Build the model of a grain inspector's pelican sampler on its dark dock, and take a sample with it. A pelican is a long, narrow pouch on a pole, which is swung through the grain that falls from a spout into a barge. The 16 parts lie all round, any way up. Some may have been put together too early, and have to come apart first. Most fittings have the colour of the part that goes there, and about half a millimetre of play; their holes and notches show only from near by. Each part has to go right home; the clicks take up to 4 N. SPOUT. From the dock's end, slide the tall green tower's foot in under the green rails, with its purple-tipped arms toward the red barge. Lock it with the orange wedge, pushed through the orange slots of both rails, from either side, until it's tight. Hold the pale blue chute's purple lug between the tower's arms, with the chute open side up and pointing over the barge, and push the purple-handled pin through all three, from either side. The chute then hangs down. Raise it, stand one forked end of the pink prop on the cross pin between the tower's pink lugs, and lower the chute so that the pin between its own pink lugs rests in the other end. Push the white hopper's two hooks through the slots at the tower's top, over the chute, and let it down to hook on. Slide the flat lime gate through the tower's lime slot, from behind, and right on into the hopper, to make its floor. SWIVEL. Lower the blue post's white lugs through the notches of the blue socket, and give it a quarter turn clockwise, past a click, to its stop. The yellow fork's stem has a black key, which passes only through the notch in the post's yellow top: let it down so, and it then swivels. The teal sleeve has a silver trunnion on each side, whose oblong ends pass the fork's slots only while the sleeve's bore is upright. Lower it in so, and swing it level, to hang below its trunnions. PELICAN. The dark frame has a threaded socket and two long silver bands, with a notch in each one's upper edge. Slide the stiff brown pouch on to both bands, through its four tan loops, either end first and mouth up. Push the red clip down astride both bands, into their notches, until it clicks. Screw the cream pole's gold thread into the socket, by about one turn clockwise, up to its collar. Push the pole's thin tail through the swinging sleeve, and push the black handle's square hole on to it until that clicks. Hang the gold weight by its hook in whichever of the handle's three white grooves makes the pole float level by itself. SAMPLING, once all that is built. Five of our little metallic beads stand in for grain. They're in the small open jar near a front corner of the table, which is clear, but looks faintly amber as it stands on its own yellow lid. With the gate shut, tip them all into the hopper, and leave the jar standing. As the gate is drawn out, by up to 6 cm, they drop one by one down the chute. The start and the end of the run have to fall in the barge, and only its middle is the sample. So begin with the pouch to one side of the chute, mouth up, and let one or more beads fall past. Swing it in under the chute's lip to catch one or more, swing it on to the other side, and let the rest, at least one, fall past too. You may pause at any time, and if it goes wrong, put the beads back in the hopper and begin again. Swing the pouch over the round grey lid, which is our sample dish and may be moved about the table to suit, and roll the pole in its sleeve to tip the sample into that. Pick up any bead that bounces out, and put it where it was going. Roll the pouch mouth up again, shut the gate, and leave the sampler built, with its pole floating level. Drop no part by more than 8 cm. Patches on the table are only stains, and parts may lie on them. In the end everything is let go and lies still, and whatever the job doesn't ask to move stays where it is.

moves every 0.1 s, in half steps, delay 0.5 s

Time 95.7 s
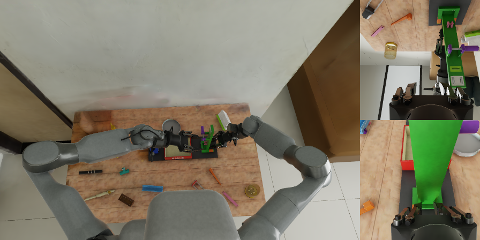C564 R545812361443582497494500600027e618694296 L530751341587550505494500600050e389684300

R516482502 L482496498
R514482502 L485506494502500502500
R514478498499500496500 L481514489
R518472498 L477516489499502504500
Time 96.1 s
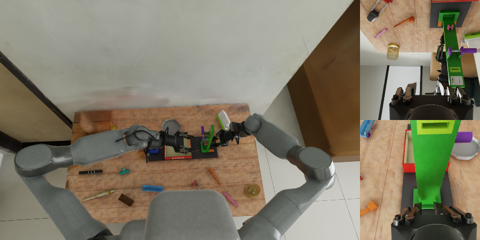C564 R546807361442582496494500600027e619692294 L525750339586550505494500600050e385683296

R516470500503500496500 L479514489
R518472498 L479512489
R517472496501500496500 L477514489500500502500
R518474498 L480514487499500504500
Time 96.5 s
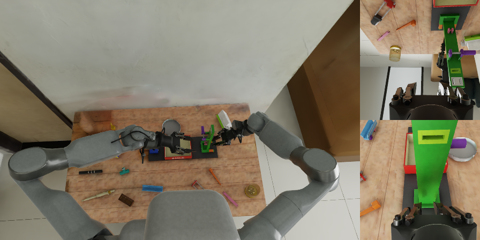C564 R548803361443582496494500600027e621690292 L521750338586551505495500600050e383682293

R516476498 L481512489
R513482494501498494500 L479514489502502502500
R508486487503494490500 L477516489
R502486484503494490500 L478516487500502502500
